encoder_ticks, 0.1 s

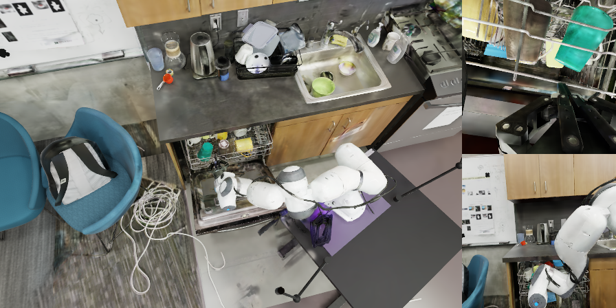R joints 86 71 -40 -94 -65 134 139, 573 388 -108, 89 -39 -23, 35 92 -19, 0. Camera -90 767 1436, 36 -27 -89, -60 -80 0
3022,2854,1598,975,1314,3573,3625,0

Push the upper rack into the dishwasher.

2956,2885,1578,1018,1289,3626,3621,0
